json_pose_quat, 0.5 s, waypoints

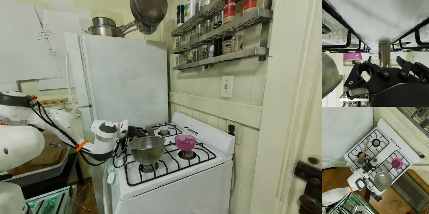R 540 308 58, 94 -3 -33, 4 100 3, 87. Camera 308 -416 402, 38 90 -21, 92 -40 -4
{"arm": {"position": [0.540, 0.308, 0.058], "rotation": [0.577, 0.024, 0.816, 0.000], "gripper": 0.087}}

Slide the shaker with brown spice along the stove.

{"arm": {"position": [0.550, 0.312, 0.056], "rotation": [0.578, 0.009, 0.816, -0.005], "gripper": 0.060}}
